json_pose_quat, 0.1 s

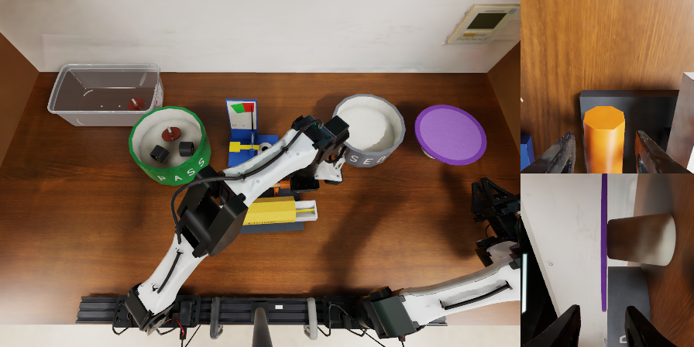R 310 -581 87, 96 26 0, 0 1 -100, 30. L 317 -102 72, 0 -1 -100, -100 -7 0, 39. Camera 43 1 785, 39 1 -92, 1 -100 0
{"right": {"position": [0.310, -0.581, 0.087], "rotation": [0.564, -0.560, 0.430, -0.427], "gripper": 0.030}, "left": {"position": [0.317, -0.102, 0.072], "rotation": [0.003, 0.732, -0.681, 0.000], "gripper": 0.039}}

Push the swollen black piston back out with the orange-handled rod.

{"right": {"rotation": [0.564, -0.560, 0.431, -0.427]}, "left": {"rotation": [0.003, 0.733, -0.680, 0.000], "gripper": 0.035}}
